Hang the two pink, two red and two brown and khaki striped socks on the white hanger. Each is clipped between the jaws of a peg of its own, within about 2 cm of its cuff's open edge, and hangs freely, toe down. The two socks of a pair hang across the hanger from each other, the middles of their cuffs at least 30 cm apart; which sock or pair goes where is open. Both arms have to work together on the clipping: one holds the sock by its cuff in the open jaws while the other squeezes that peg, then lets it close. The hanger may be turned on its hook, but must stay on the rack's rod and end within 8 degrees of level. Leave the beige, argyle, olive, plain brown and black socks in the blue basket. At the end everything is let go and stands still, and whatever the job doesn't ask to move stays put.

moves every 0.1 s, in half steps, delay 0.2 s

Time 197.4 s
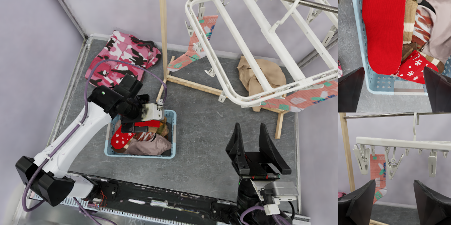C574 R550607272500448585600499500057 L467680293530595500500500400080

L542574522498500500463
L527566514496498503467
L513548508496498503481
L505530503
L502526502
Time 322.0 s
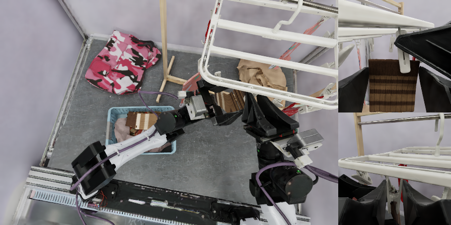C574 R551600292478449583596500526022 L550612294575437520527501404071

L502508502
L504508499
L504508499
L502506500
L502506502
L502506502
L502506502
L502506502
R502498498502500500525 L502506502
R502498498500500500525 L502506502
R500498498500500500522 L502506502
R497496496 L502506502
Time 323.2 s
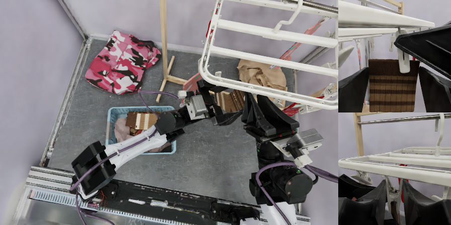C574 R552600292478449583597500526034 L550612294575438520527501404071

R497496496 L502506502
R500496498 L502506502
R499496496 L502506502
R497498496 L502506502
L502506502
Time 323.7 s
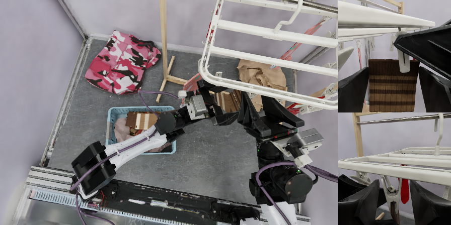C574 R552600292478449583597500526046 L550612294575438520527501404071

R504506477 L502506502
R511512456 L502506502
R517524428498498498500 L502506502498500500515
R521546418491498497500 L502504500498500500515
R525564415485498496500 L500504500498500500514
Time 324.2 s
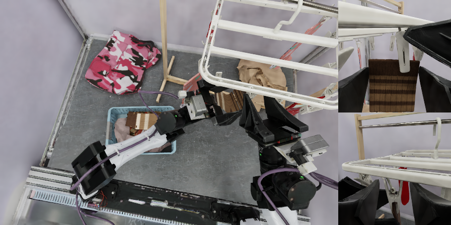C574 R552598288478446582597500525046 L550612294576438520527501404071

R523578417479496497500
R516582437475494498500 L481516493
R509580456473492498500 L461532486
R499572492474490500500 L441540459497484507485
R494572515472490502500 L422516433497470509485
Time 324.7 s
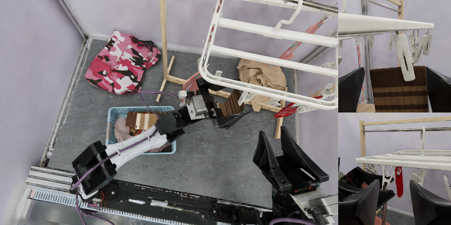C574 R559599265480444580598496522046 L550615294576439521526500403085

R492562524476490504500 L402468406500452510488
R493552521482492503500 L399440391504440510500
R495544519486494502500 L413454411500438514500
R499540518486496502500 L427490447497440519500
R498532514488498504500 L453522495495450521500
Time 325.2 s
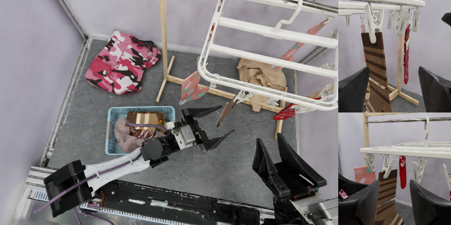C574 R558604264477449583597497525046 L539621277578448535540498408071

R500518510492498503500 L471536519495464521500
R499510508 L479524524498476514500
R499504504 L482510515499484508500
R500502502 L485504506501490506500
L486500502503492504500
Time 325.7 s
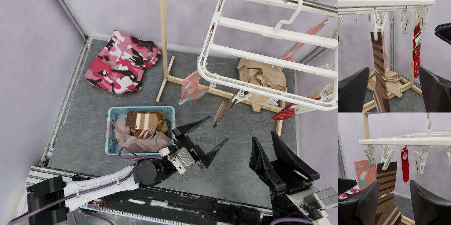C574 R558608266476454585596500527046 L533621273572454552558499419071

L488498500
R500496498 L489492496
R500494498 L493490495
R500494498 L497492494
R500496498 L501496496
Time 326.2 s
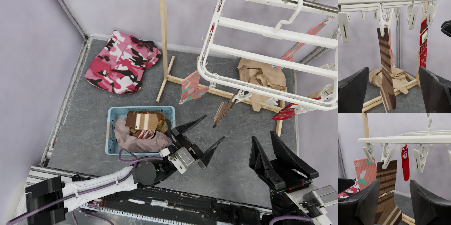C574 R558609266476454586596500527046 L531622275571456555562501421071

R500496498 L503500495
R500496498
R500496498
R500496498
R500496498
R500496498 L477498510498500502477
R500496498 L453498520497500505477
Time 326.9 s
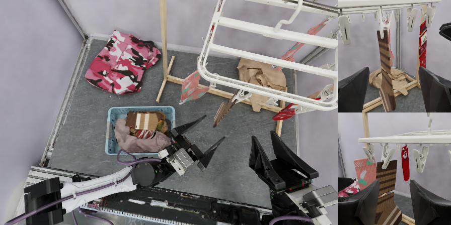C574 R558609266476454586596500527046 L531621274571456555562501421071

R500496498 L411494539493498507483
L383484553491498508500
R507500503498516498500 L368486560489498510500
R511502508494532499500 L371496557486502512500
R520506513488556498500 L387516551485506519500
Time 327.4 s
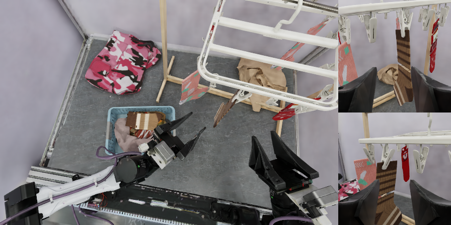C574 R558608266477454586596500526046 L516618279569457558565501424048

R535508519482576499500 L398530549481508521500
R555504517483582497500 L429540536481510521500
R570510519481580497500 L453544526481512519500
R569508513487564496500 L487544510482514515500
R557492499496544499500 L505542505486512512500
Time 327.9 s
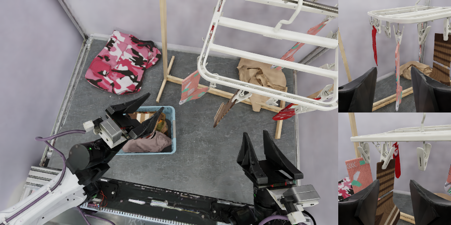C574 R555610268494459591600501507046 L490613290567461563569502428048

R537480490502524502500 L511532502489510508500
R523476490504512501500 L509522503491506506500
R511478492504506501500 L505518505492504503500
R507478493 L503514508494502501500
R505480493 L501510506
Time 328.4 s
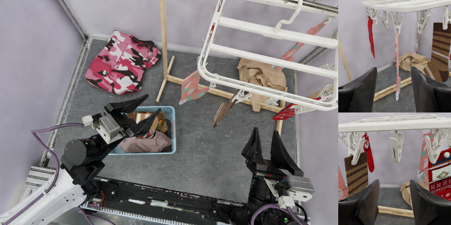C574 R563613270515464592599499483046 L489617290572468561565502424048

R499488496 L501508506
R498496498 L503508504
L503506504
hold
hold
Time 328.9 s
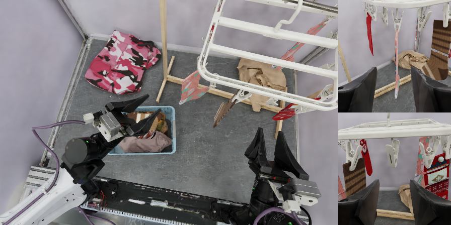C574 R564610269517463591598500482046 L489618291573470561565500424048

L498496500
L498496500
L498496500
L498494500
L500494500
L500494500
L500494500
L500496500
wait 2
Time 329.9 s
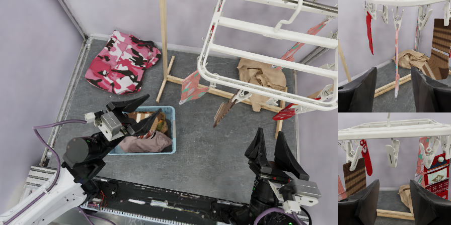C574 R564610269517462591598500482046 L489619291573470562565500424048

hold
hold
R497500517500508500516
R497498533500516500516
R500496549500526500512
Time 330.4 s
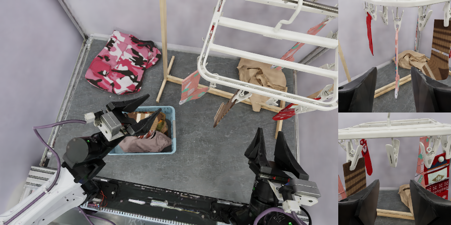C574 R563610269517463591598500482048 L490619291573470561565500424048

R509494557500534502500
R521486555505538503500
R529476554509538505500
R542470558511534506500
R551472565509528507500
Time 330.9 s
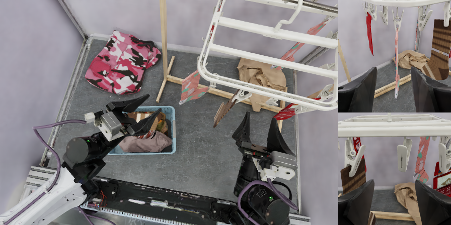C574 R560612281525466591596495472061 L490619291573470561565500424048

R559474563509522507500
R556474558509514507500
R534482537509504505460
R519490519507500505460
R511494504507498505465
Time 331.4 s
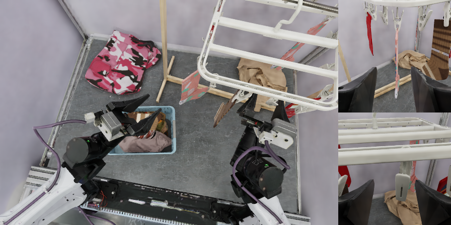C574 R567609294538465586591496458056 L490619291573470561565500424048

R508494501505498503492
R510494500505500503495
R510494500
R528494500510496500500
R542494499514490498500
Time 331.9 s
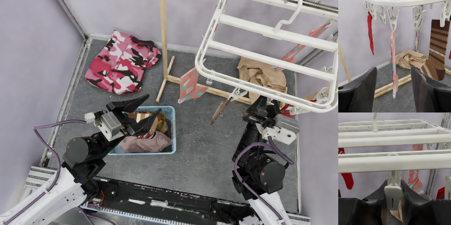C574 R567609296537465586591497460016 L490619291573470561565500424048

R551494500516482497500
R546500499516476497500
R535504504514470498500
R530510511510468496500
R527512516508466497500
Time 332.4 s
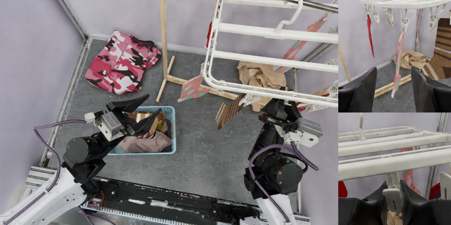C574 R578606296533458584593499463016 L490619291573470561565500424048

R527512518506466499500
R528514522506464499500
R529518528506464499500
R532520535506462499500
R532512535510460500500
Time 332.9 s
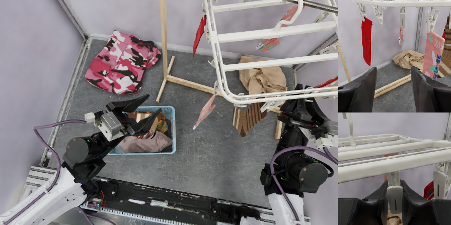C574 R588606298521453586597499476016 L490619291573470561565500424048

R536500537516458499500
R536484537522456498500
R537476543522454498500
R538476547518454499500
R526478538514460500500
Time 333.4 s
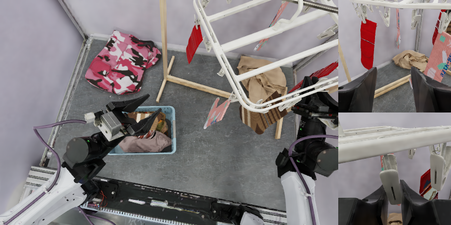C574 R599611307503451587600501497016 L490619291573470561565500424048

R515484530510468498500
R500486512508478499500
R494488501506488499500
R497492494504494501512
R501494496504500501512
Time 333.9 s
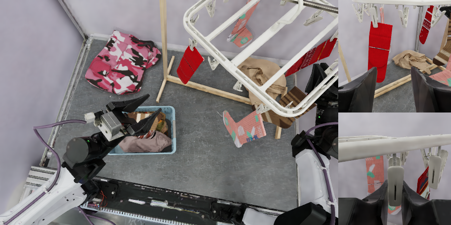C574 R605610315486447584599500517016 L490619291573470561565500424048

R505494495504502501510
R508496497
R508498499
R508498499
R514510475
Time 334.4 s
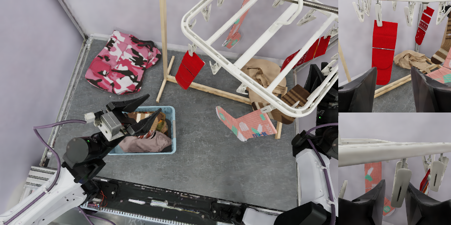C574 R604609315483446582598500520028 L490619291573470561565500424048

R518522450
R522534422496502503500
R513534405
R499524381489496494520
R491526368480494491520
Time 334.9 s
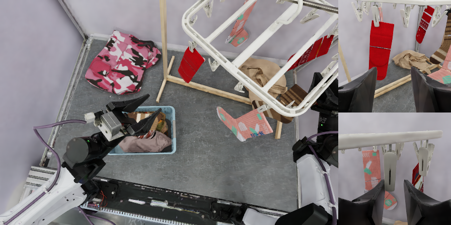C574 R609613308488447584599503516028 L490619291573470561565500424048

R463520358487494492500
R437518358495494497489
R408522371507492503488
R399516376517496505491
R398506393525500506500
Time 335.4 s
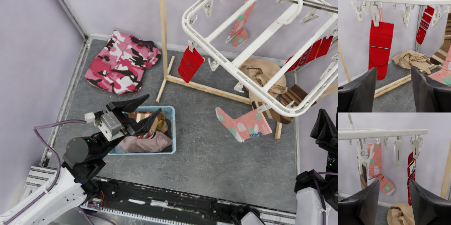C574 R607615281489449585599499513041 L490619291573470561565500424048

R400498409529504505500
R406494432534510509500
R411498450532514513500
R419506473523522517500
R438516492511532518500
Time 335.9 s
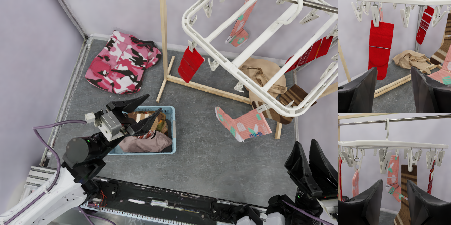C574 R584613260485434574599494514036 L490619291573470561565500424048

R455528521493544519500
R470552555475554518500
R472562579457564511500
R470556580451572500500
R459540588442578495512
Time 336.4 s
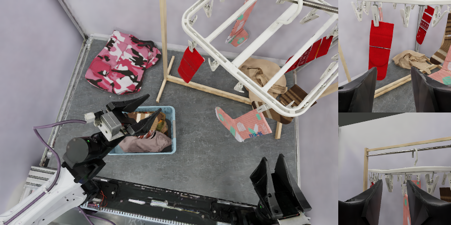C574 R559607252490421560598501518036 L490619291573470561565500424048

R452514581443578497512
R458498590442574503509
R465498597440568508500
R494504588453552508500
R506508572464534506500
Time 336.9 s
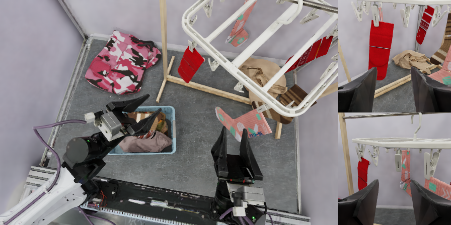C574 R541612272513446583599501485048 L490619291573470561565500424048

R507520543475518498500
R502522526481510493500
R492520511487502492500
R489512508491498491500
R487508506494496491500
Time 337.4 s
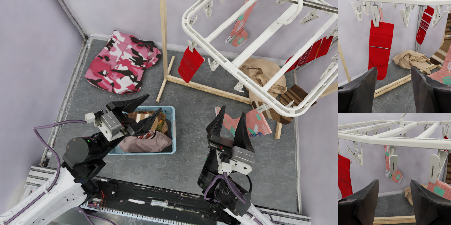C574 R543612283533462586594503465048 L490619291573470561565500424048

R487504506494496491500
R488502504497496492500
R490498504499496494500
R494496501
R494494499
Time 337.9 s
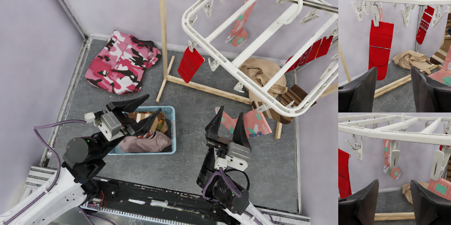C574 R542614284533464588594499465048 L490619291573470561565500424048

R496494499
R498494498
R500494498
R500496498
R502496498
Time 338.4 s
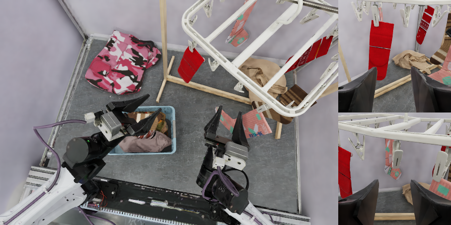C574 R541614284531464588594498466048 L490619291573470561565500424048

R502498498
hold
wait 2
R513498520500502502514
R523500545500502502514
R533498570500502500510
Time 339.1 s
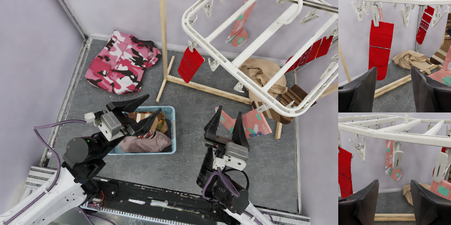C574 R541613284530463588594498467049 L490619291573470561565500424048

R532502588
R520510596495496495500
R510516598493492495500
R506516586491492495500
R506514574493492497500
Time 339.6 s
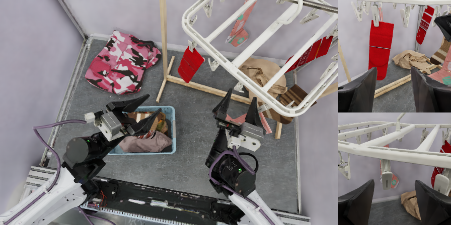C574 R549610296535461585593501463061 L490619291573470561565500424048

R500512551493494497460
R495514533494496499460
R493516519494498499465
R496516513494500499492
R498516512
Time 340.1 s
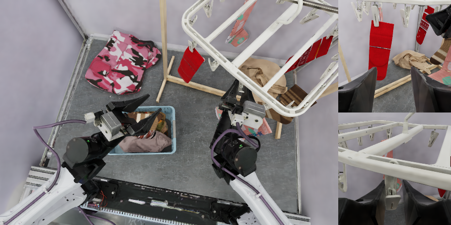C574 R551610305531462587594500466022 L490618291573469561565500424048

R500516512
R511514504505502495500
R524512498515502492500
R541506487523500490500
R549506480526500488500
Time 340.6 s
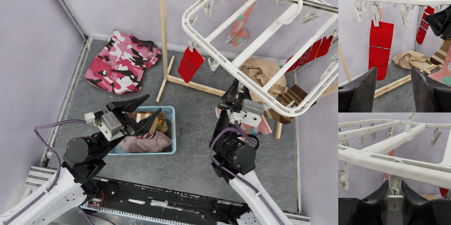C574 R550610306530462587594500467016 L490618291573469561565500424048

R561500474527492490500
R570492467527484492500
R566484467521474495500
R552478471518466499500
R531482481512460502500
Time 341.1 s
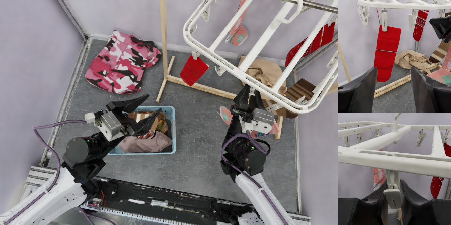C574 R562614305525451583595497469016 L490618291573469561565500424048

R519502493504456501500
R514522502496454499500
R515528506492454499500
R513524506492454499500
R509520505494454501500
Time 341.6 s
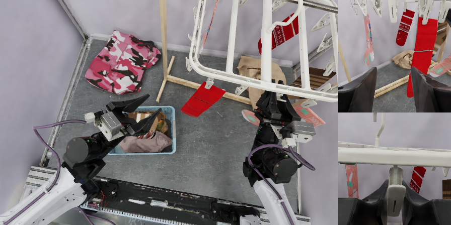C574 R573608302510443582599499487016 L490618291573469561565500424048

R509516505496454503500
R511512506498454502500
R518504509500452502500
R520488509504450501500
R521478505508448501500
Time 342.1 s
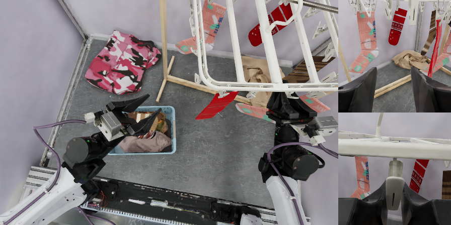C574 R578613304491448585599500511016 L490618291573469561565500424048

R519478503508446501500
R517482503508448501500
R517482503508450501500
R503484495508464501500
R496484488506476499500
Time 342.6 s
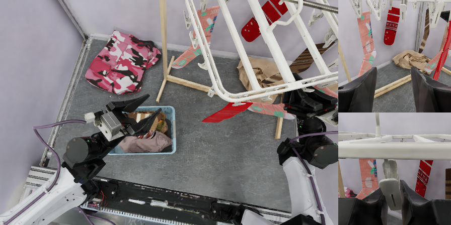C574 R586612309468447579592502539016 L490618291573469561565500424048

R489486482506488499512 L512494526500516500500
R494482485506496499512 L525488553502532498500
R515496467502504502509 L545478594501558496500
R534506450498508502500 L564472605503582491500
R547518426492512501500 L574462597506598489500
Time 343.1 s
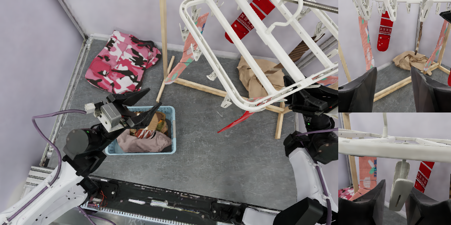C574 R585612309456448573585501552027 L490618298575470559562500421048

R549524413488512498500 L575452579510606486500
R542528394481510493521 L561452541512596488500
R536534383476510490521 L543460513513580492500
R501532370481510493515 L517476481508552497500
R466524364487512496500 L503482469504532499500
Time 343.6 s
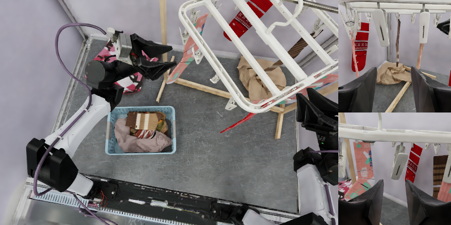C574 R595615295461454580589502545040 L504614327592464518518497402048

R419516373496512499500 L495494470500516502500
R396504381504516499500 L495496483500508502500
R392502410503520504500 L495498493
R407508440497526509500 L495498497
R431514475493532517500 L496496499
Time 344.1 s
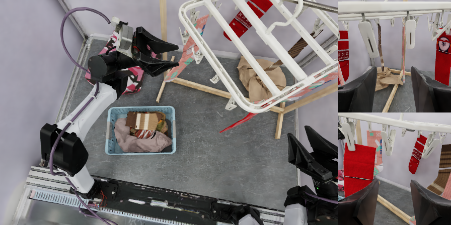C574 R583616267463460584592495538048 L506612324593463500501501400048

R452530502488536524500 L494496501
R484548527478542530500 L496496501
R493550532476548524500 L498496500
R521546531476552514500 L500496498
R557548539477554506500 L500496498
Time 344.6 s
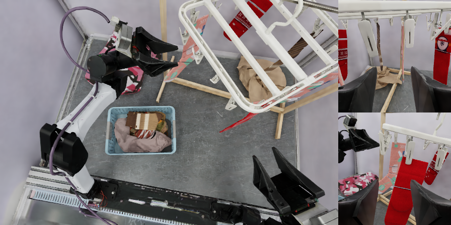C574 R556610255462452579592493539048 L505612324593464500500500400048

R576546543480552501500
R559532529488538498500 L500496498
R537518516494524499500
R526512512496518499500
R520508509498512498500
